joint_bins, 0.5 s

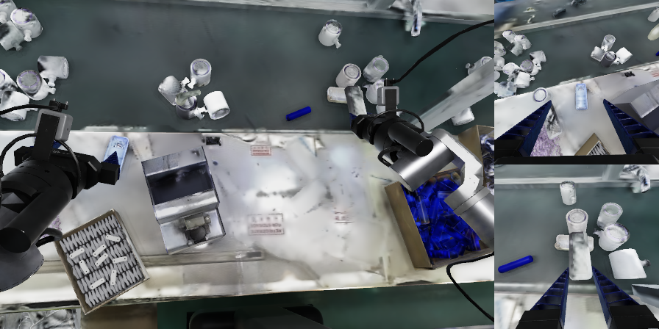R joints -29 -32 35 -75 -8 38 -47, 520 -232 29, 72 4 -69, 7 -100 1, 45. L joints 6 91 -30 -109 20 11 28, 379 411 152, 68 -15 -72, -21 -98 0, 103. Camera 144 212 824, 28 -16 -95, -5 -99 15

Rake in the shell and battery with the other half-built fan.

139 142 128 109 153 146 139 0 128 128 128 128 128 128 128 254
